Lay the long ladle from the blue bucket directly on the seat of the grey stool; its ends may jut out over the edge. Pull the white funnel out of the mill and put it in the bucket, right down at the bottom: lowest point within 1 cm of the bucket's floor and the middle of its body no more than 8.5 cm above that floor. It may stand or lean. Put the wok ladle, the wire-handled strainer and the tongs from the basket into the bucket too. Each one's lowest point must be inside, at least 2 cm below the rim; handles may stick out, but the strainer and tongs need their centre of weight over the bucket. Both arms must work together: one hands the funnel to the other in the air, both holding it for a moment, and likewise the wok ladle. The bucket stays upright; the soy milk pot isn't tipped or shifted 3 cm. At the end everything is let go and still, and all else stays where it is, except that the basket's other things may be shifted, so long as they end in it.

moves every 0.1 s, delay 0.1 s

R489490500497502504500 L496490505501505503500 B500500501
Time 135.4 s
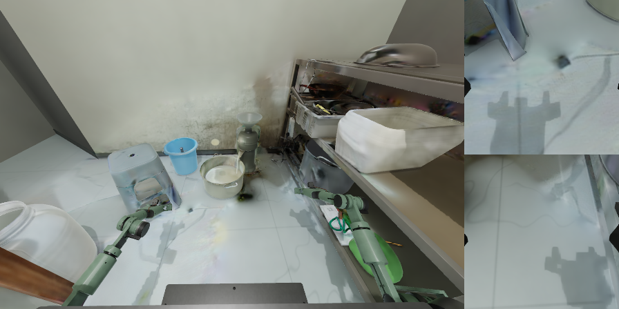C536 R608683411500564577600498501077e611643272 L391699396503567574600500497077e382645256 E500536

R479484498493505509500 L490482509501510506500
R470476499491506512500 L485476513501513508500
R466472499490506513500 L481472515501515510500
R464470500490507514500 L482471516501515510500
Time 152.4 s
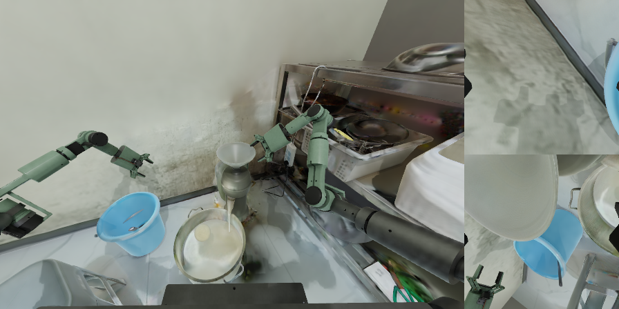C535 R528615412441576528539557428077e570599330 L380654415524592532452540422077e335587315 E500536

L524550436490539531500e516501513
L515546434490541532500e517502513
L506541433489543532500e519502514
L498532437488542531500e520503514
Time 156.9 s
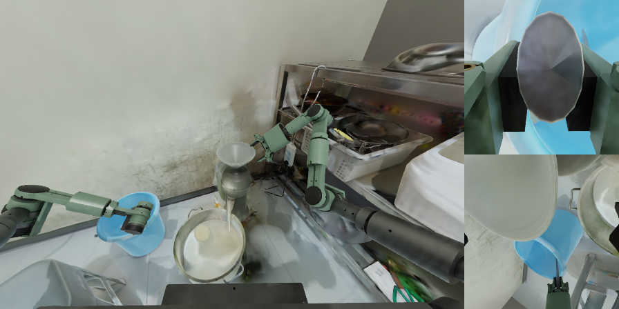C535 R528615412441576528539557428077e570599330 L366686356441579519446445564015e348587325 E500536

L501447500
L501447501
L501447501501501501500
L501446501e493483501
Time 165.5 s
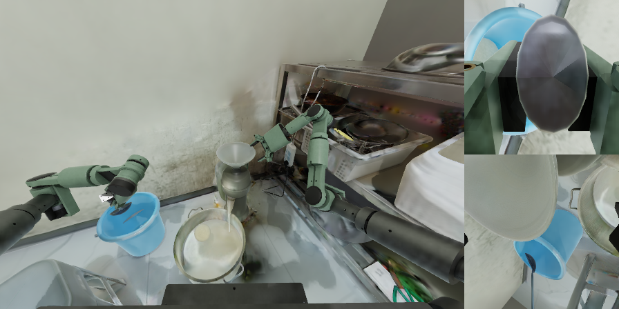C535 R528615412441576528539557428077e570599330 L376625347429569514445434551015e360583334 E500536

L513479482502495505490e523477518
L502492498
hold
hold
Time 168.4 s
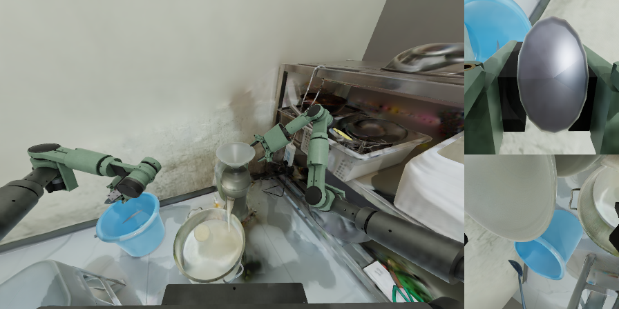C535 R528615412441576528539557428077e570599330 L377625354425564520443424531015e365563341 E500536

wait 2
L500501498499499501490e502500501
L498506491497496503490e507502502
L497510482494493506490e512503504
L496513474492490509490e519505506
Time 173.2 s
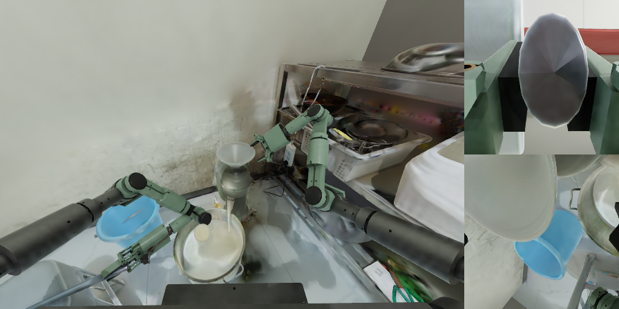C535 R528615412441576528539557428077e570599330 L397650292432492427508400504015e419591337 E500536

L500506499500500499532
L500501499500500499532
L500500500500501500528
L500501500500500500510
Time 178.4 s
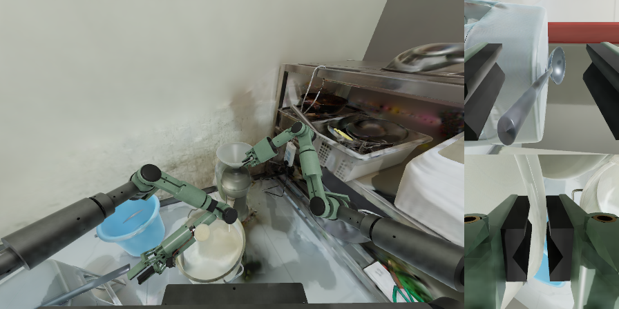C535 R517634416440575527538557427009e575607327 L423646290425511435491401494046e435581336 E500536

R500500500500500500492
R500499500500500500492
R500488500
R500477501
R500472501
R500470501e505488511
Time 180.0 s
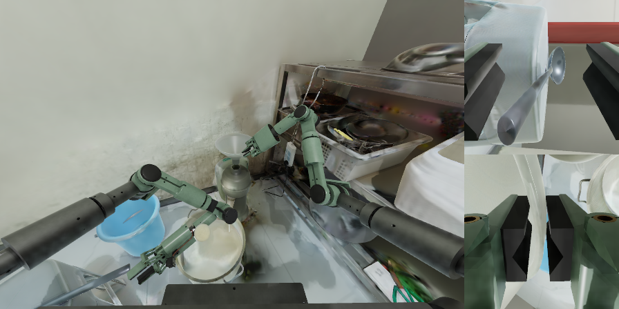C535 R514617413437574524536556425009e573601330 L423646290425511435491401494046e435581336 E500536

R440502417482491518492e471525468
R471502457491495508492e485513483
R494501492
hold
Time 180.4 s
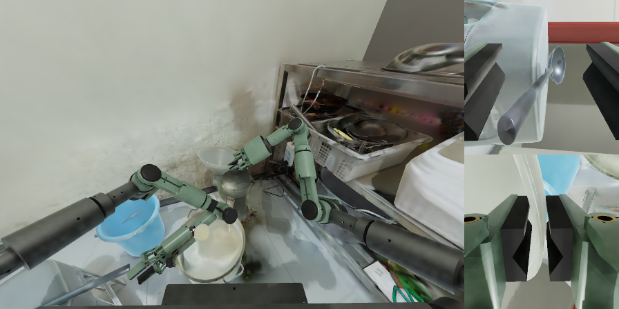C535 R498619390425566506536548420009e566607323 L423646290425511435491401494046e434580337 E500536

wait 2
L500503506503500498500e497496503
L502511521510498492500e486483511
L506518543519496484500e471466521
L514519567528495477500e456450525
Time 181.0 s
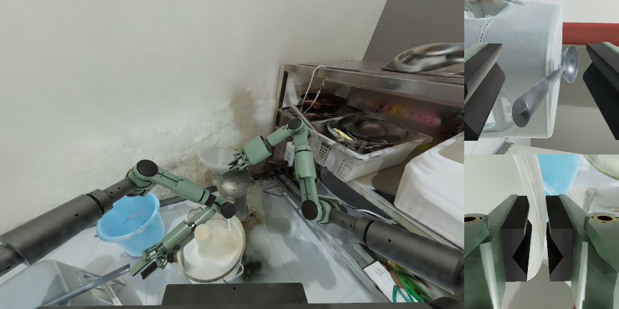C535 R498618390425566507536548420009e566607323 L424650299430530435479404479046e427572341 E500536

L527513592536494470500e445438524
L543495613541494464500e436430518
L557467628544495460500e431428508
L564435630543497460500e432433498
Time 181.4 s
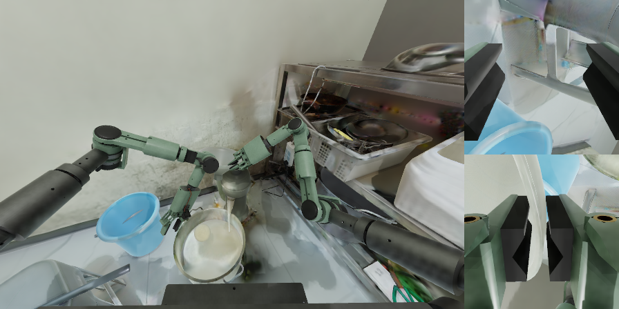C535 R498618390425566507536548420009e566607323 L441649344466589468444454431046e403547347 E500536

L562406619541498462500e436442490
L552392598537500466500e442453485
L536401568528501474500e455467485
L520435537517501485500e474481490
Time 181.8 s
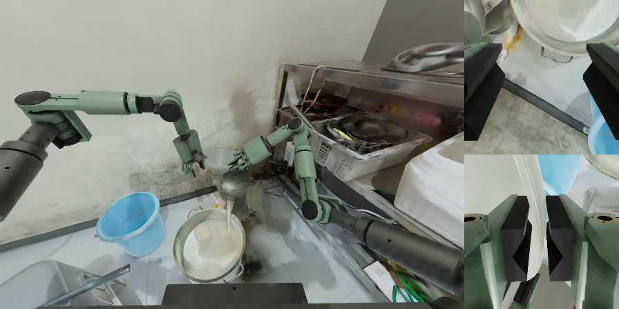C535 R498618392425566508534548419009e566607323 L463608386515597519440524424046e381527344 E500536

L506477513506500494500e490494496
L501495502
hold
hold
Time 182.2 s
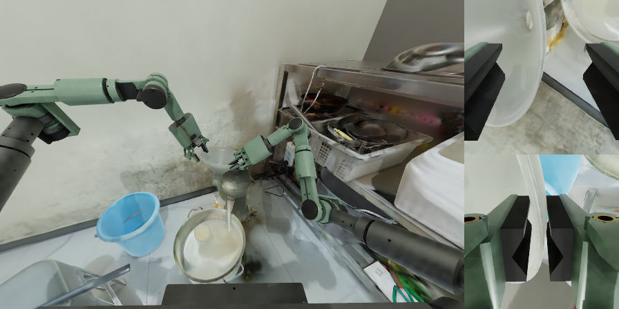C535 R498618391425566507535548420009e566607323 L466601390520594526440533427046e376524342 E500536

hold
L502505502500501500489
L503510504500501501489
L502508503500500501491
L502507502500500500492
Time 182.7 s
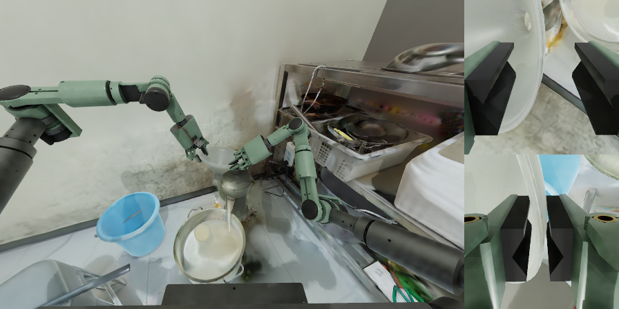C535 R498618391425566507535548420009e566607323 L467604390520595525440532427033e377525343 E500536

L502508502499500500493
L502509502499500500494
L502508502
L502507502
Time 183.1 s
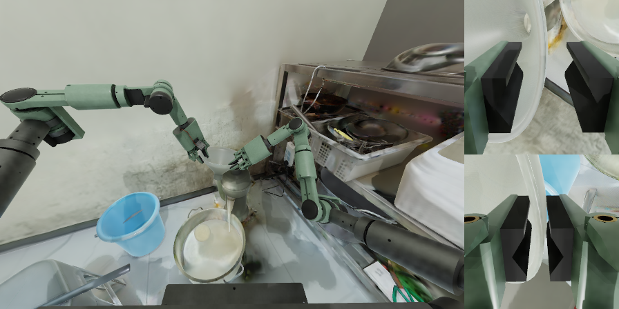C535 R498618391425566507535548420009e566607323 L468607391520595524440532426025e378526343 E500536

L502506502
L501503501
L500503501
L500504502
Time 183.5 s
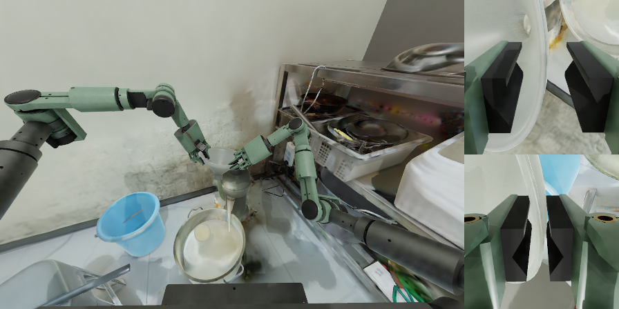C535 R498618391425566507535548420009e566607323 L468609392520595524440532426025e379528344 E500536

L501505501
L501504501
L501504501
L501504501
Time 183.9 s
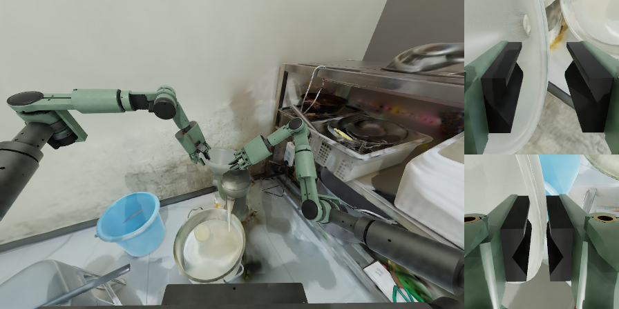C535 R498618391425566507535548420009e566607323 L468611393520595524440532426025e379528344 E500536

L501504501
L501504501
L500504501
L500504501
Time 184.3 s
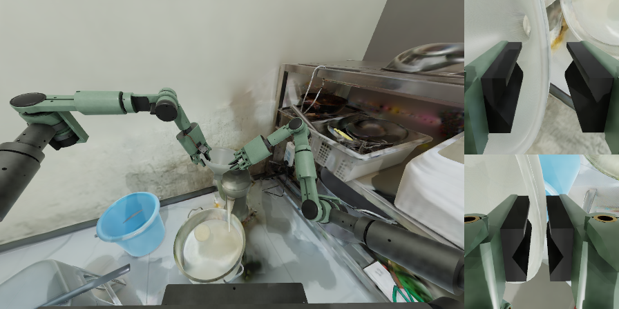C535 R498618391425566507535548420009e566607323 L469612393520595524440532426025e380529344 E500536

L501503501
L501503501
L501504501
L500502501500501500474
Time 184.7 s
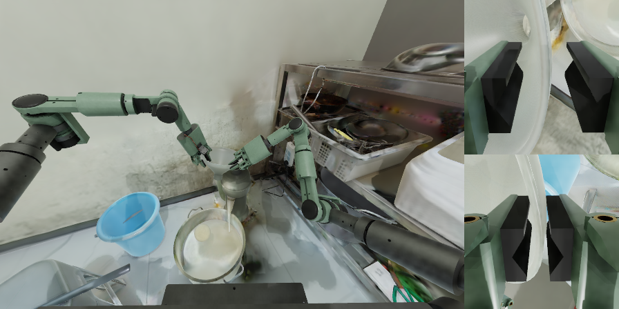C535 R498618391425566507535548420009e566607323 L469614393520595524440532426025e380530344 E500536

L500501500500501500474
L500500500500500500485
L500500500500500500491
L500500500500500500491
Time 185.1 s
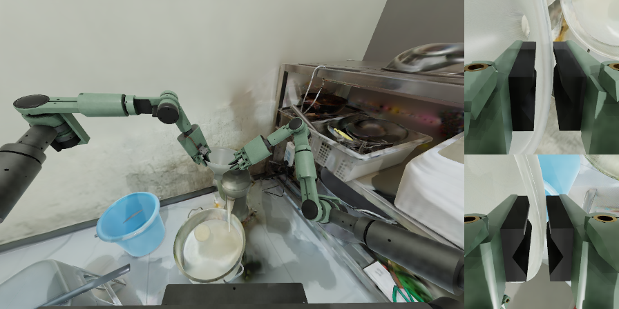C535 R498618391425566507535548420009e566607323 L469614393520595524440532426009e380530345 E500536

L500500500500501500491
hold
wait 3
R500500500500500501518
R500500500500500500518
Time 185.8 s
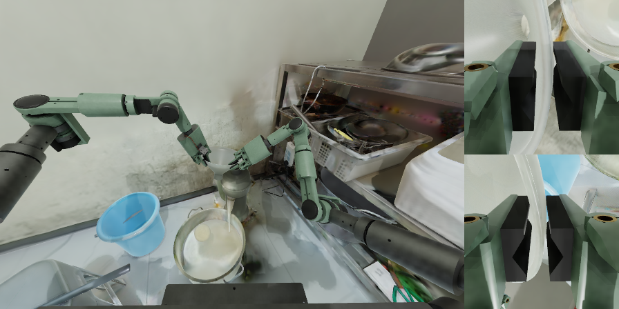C535 R498618391425566507535548420010e566607323 L469614394520595524440532427009e380530345 E500536

R500500500500500500516
R500500500500500500505
hold
hold
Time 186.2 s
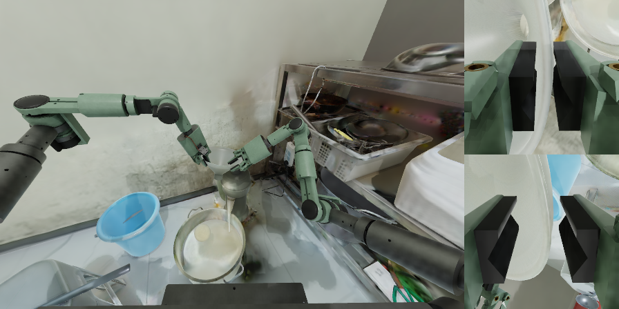C535 R498618391425566507535549420025e567606323 L469614394520595524439531427009e380531345 E500536

hold
R508493499500500500505
R516486498500500500505
R523481499500500500509
R527477499500500500507e521495514
R522481499500500500507e521496512
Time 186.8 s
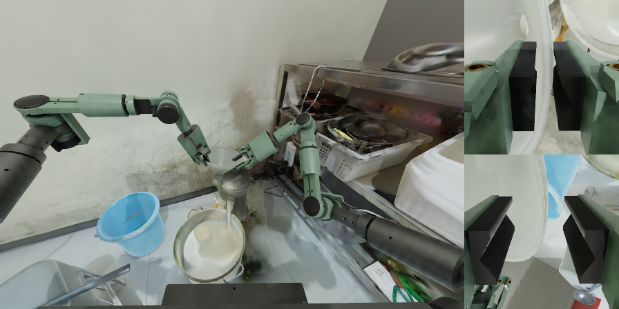C535 R507610390425566507535548420033e570605326 L469614394520595524439531427009e380531345 E500536

R517486499
R509492499
R502498500
hold
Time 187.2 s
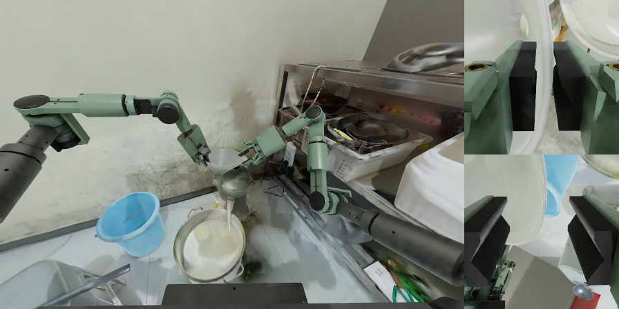C535 R511607390425566507536549420035e574604329 L469614394520595524439531427009e379531345 E500536

hold
L486505504498495500491e494503499
L449520512492485501492e475513497
L403538516484472501492e452526491
L363553508478461501492e433534481
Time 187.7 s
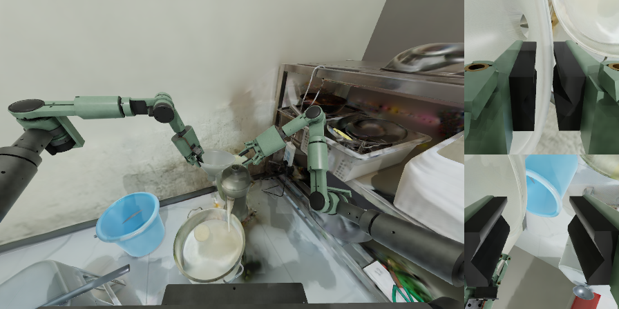C535 R511607390425566507535549420035e574604329 L448622398516597516457521412009e369536342 E500536

L338559489475455501491e423535470
L403535487485474501491e455520479
L403531473485474501492e457516474
L365536450479461501492e440518457
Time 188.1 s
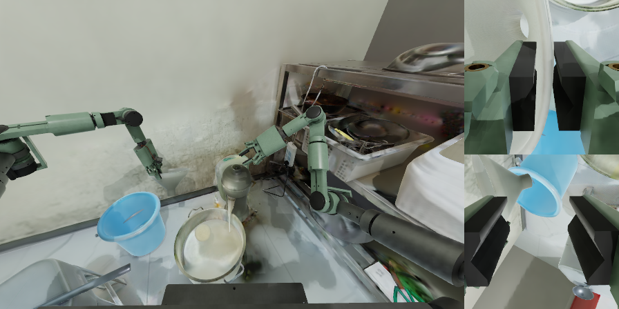C535 R512607390425566507535549420035e575604329 L397641393513599494505494400009e345547332 E500536

L409524464486474502491e461511471
L427515462489480501491e469506472
L417512451488475501491e465505465
L436508461491481502491e475502473
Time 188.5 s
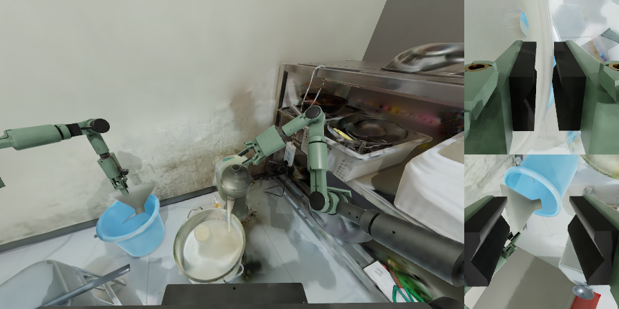C535 R511607390425566507535549420035e574604329 L353650372514597478548474416009e330551320 E500536

L477503484496493500491e491501490
L497501498
hold
hold
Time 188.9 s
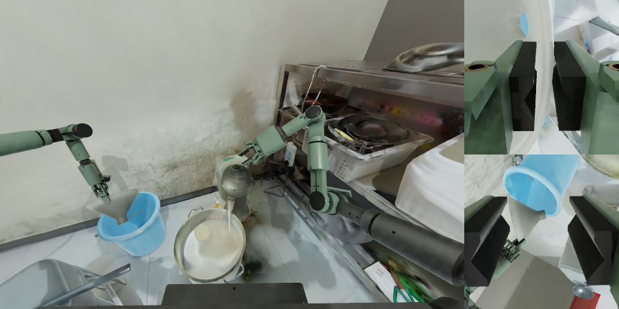C535 R511607390425566507535549420035e575604329 L347651368516596476552471420009e326552315 E500536

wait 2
L501513504501501501491e503506503
L502550511503504502491e512523512
L502592514504507502491e522544519
L502620506504510503491e530561519
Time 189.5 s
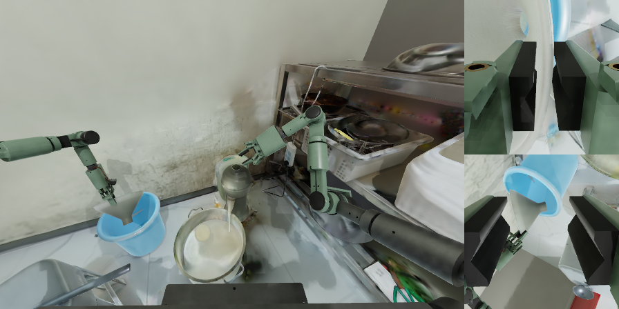C535 R511607390425566507536549420035e575604329 L349671373514597480548476416009e330562318 E500536

L500626492504511505491e531568510
L502610483504511504491e527562501
L502570483502507502491e517541497
L500527489e507517498
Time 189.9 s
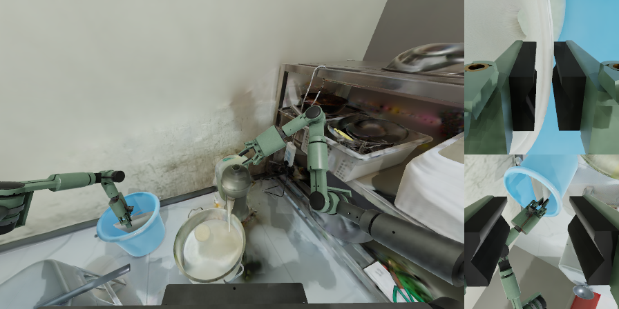C535 R511607390425566507536549420035e575604329 L349715368506598483536482408009e340583321 E500536

L500505498
hold
hold
hold
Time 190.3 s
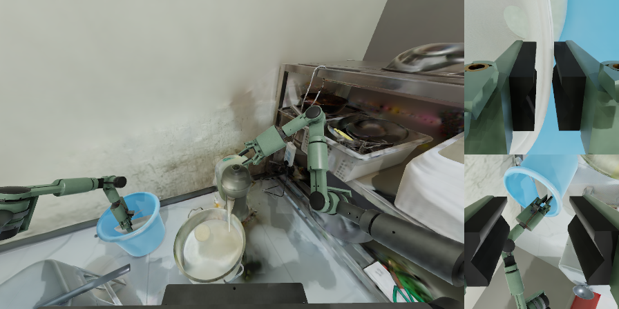C535 R511607390425566507536549420035e574604329 L348716368505598483536482408009e342587321 E500536

L500506500
L500512500
L501514500
L501508500
L500508500
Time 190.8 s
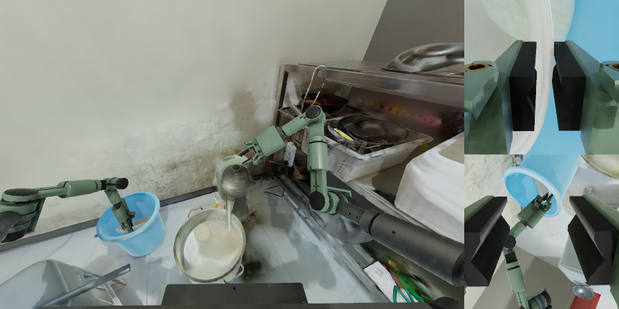C535 R511607390425566507536549420035e574604329 L348721368505598483535482408009e345590322 E500536

L500511501
L500511500
L502510500
L501506500
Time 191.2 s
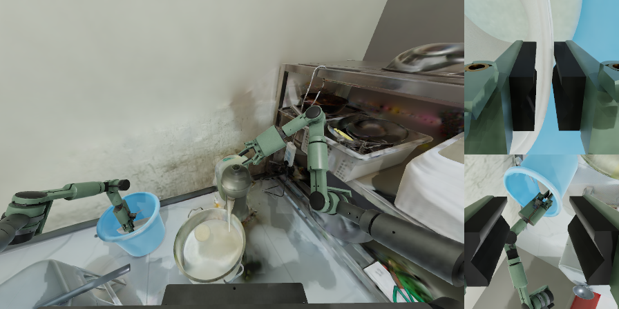C535 R511607390425566507536549420035e574604329 L348725369505599484536483408009e348593322 E500536

L501505500
L500506500
L500507500
L500507500
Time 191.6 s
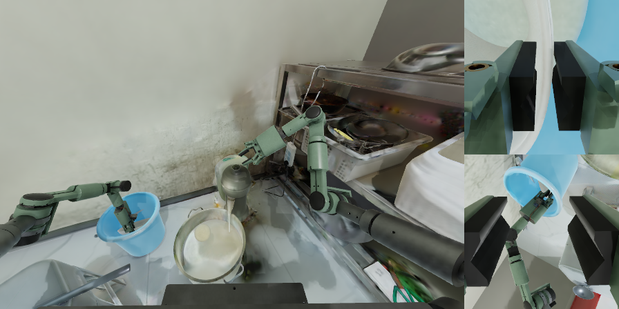C535 R511607390425566507536549420035e574604329 L348727369505599484536483408009e351596322 E500536

L501506500
L501505500
L500505500
L501503500
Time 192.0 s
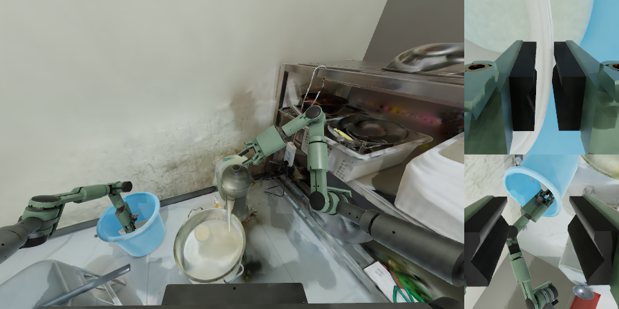C535 R511607390425566507536549420035e574604329 L348730369505599484536483408009e354599323 E500536

L501503500
L500503500
L500504500
L500504500
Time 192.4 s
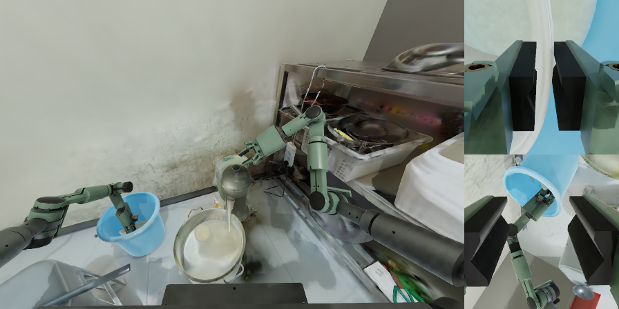C535 R511607390425566507536549420035e574604329 L347731369505599484536483408009e357601323 E500536

L501504500
L500504500
L500504500
L502504500
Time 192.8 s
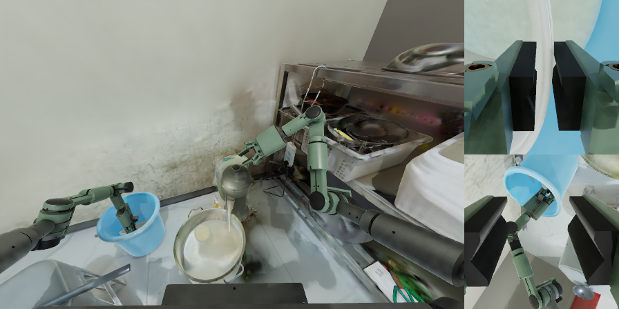C535 R511607390425566507536549420035e574604329 L347733369505599484536483408009e362604323 E500536

L501504500
L500504500
L501503500500501500522
L501501500499501500522
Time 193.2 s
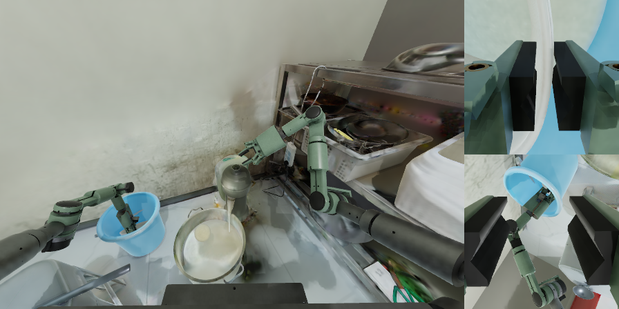C535 R511607390425566507536549420035e574604329 L348734369505599484535484408010e366607324 E500536

L500500500499500499519
L500501501500500500505
hold
hold
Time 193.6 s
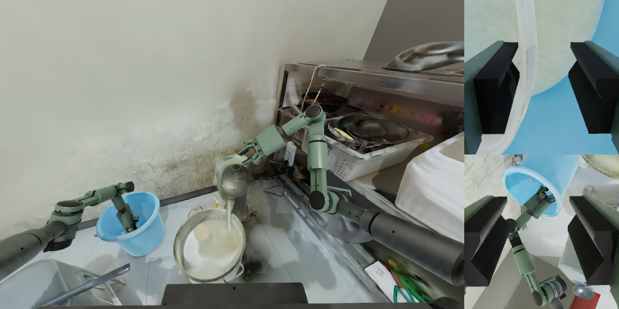C535 R510606390425566507536549420035e574603329 L347733369505598483535483408029e366606324 E500536

hold
hold
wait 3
L500499501e495498500
L499495503e488493500
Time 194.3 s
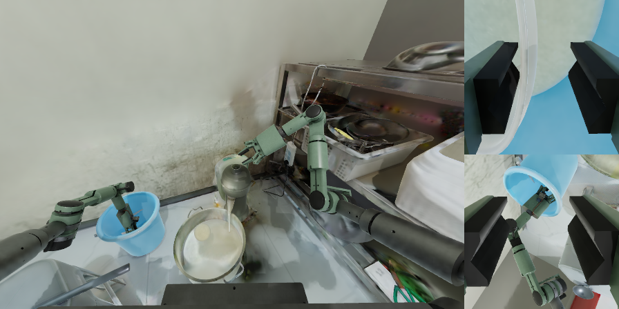C535 R510606390425566507536549420035e574603329 L348733369505598483535482408029e364605324 E500536

L498491505e480487501
L499487504e472480501
L497484502e470478499
L498482500e473478497
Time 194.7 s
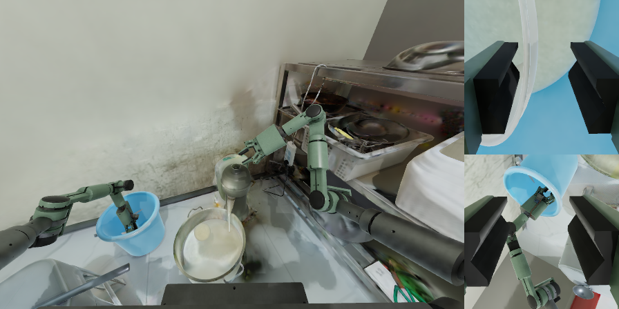C535 R510605390425566507536549420035e573603329 L347727370505598483535482408029e355598323 E500536

L500483497e474479496
L499487495e480483496
L499492497e489490498
L500497499e498497499
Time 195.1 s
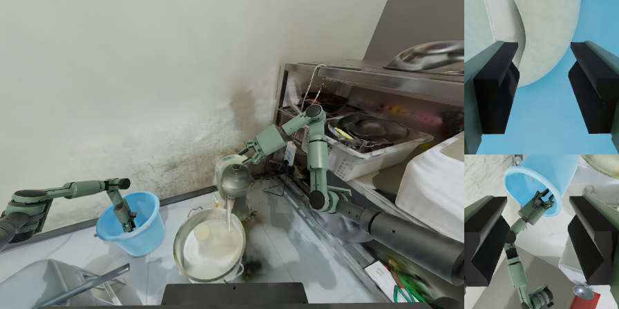C535 R510605390425566507536549420035e573603329 L347722369505598483535482408029e346591322 E500536

hold
hold
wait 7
L499484500
L499468501
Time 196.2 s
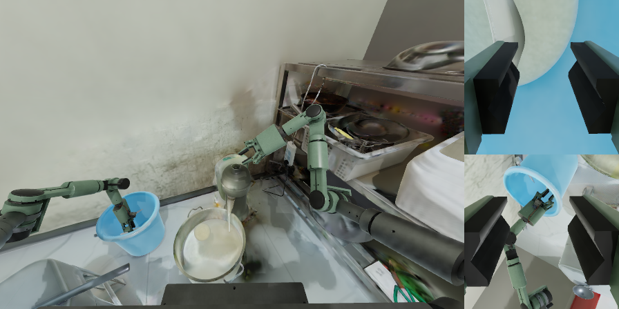C535 R510605390425566507536549420035e573603329 L348719368505598483535482408029e343587322 E500536

L499456502
L497449502
L501447501501498501505
L506447500502497503505
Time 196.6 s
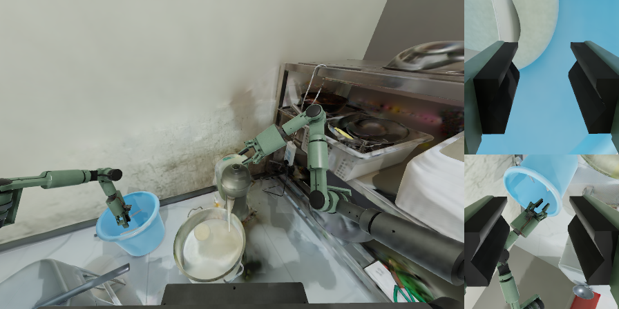C535 R510605390425566507536549420035e573603329 L348699368505598483537483409030e333573319 E500536

L515450497504496506508
L520452496505495509506
L526458494505494511510
L530462494506492513508
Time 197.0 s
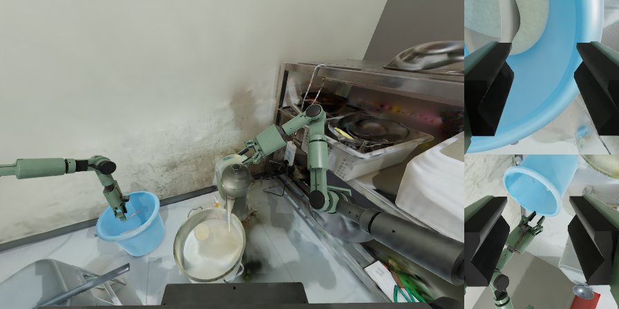C535 R510605390425566507536549420035e573603329 L356678366493599489548494412038e328561317 E500536

L533466492507493513511
L534468493507493513508
L534469492506492513510
L534469492506492513507
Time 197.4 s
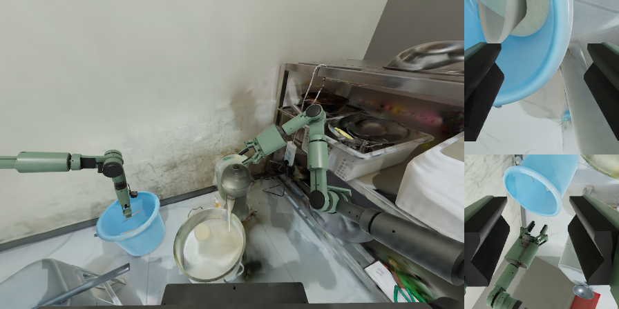C535 R510605390425566507536549420035e573603329 L370664362474596496560513421049e334557323 E500536

L528474494505494511508
L523480495504496509506
L512490497502498505500
L504498500
